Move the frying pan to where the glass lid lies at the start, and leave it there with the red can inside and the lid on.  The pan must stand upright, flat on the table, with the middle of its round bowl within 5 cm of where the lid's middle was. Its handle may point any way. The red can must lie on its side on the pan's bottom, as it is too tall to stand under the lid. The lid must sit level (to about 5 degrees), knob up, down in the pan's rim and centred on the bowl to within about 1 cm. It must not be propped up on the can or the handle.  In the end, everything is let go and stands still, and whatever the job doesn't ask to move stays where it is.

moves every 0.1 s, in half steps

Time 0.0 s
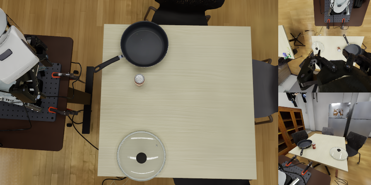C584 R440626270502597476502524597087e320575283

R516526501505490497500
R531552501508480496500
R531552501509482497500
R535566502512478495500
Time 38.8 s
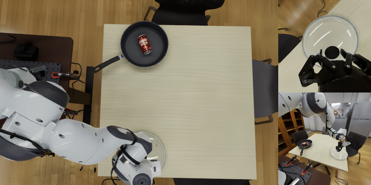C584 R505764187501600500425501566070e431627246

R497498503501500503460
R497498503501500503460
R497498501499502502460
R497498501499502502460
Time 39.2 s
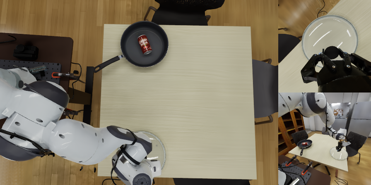C584 R505764187500600500425500566058e431627246

R497498501499500502460
hold
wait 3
R498466499
R498436499
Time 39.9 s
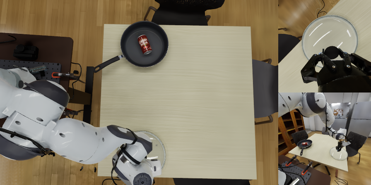C584 R505764188499600500424499565058e431626246

R498390499
R501348498
R500332527
R496332560
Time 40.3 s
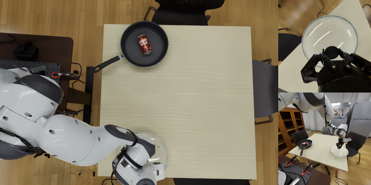C584 R506749189499600501425499566058e430618249

R491374589
R486418605
R482452605
R482470572e474442530
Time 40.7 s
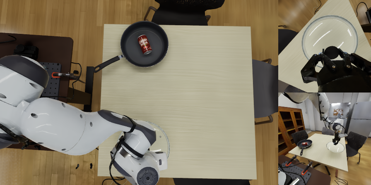C584 R506738205498600503425496566058e427605257

R487476561493500496490e476450524
R494474559494500494490
R501472570494500492490
R505470558494500492490
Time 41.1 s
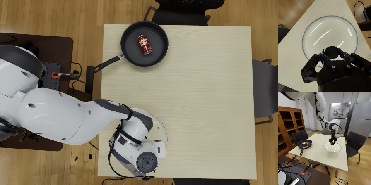C584 R505739216496600503425495566058e426602262

R507468565494498492490
R508468569494498492490
R507468578494498492490
R509470559494498492490
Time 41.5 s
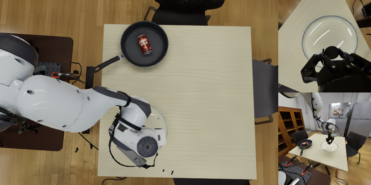C584 R505739228496600503425495566058e425599267

R509470564492498491490
R508470568492500491490
R510470576495500490490
R511470560495498490490
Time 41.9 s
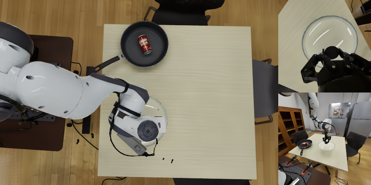C584 R505739239496600502426495567058e425597272

R511470564495498490490
R511470566495498490490
R512470577495498490490
R513470560495498490490
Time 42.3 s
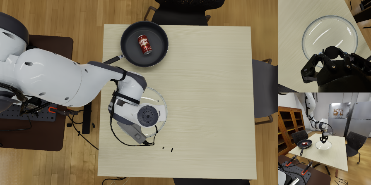C584 R505739251496600502425495566058e424596277

R513470565495498490490
R514470569495498490490
R515470578497498491490
R514470561497498491490e479476508
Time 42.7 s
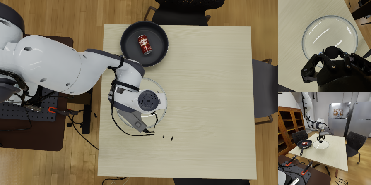C584 R505739263495600502425495566058e423595281

R515470565497498491490
R517470568497500489490
R518470577497500489490
R516470562497498489490
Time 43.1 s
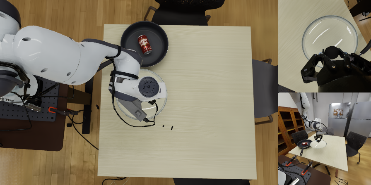C584 R505739274495600502426495567058e423594284

R517470568497498489490
R518470570497498489490
R519470579497498489490
R518470562497498489490
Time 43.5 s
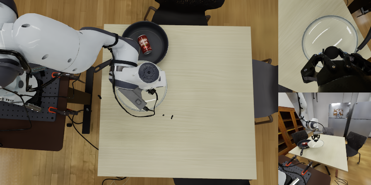C584 R505739286495600501426495567058e422594289

R518472569497498489490
R522472572497498489490
R522472582497498489490
R523472566497498489490
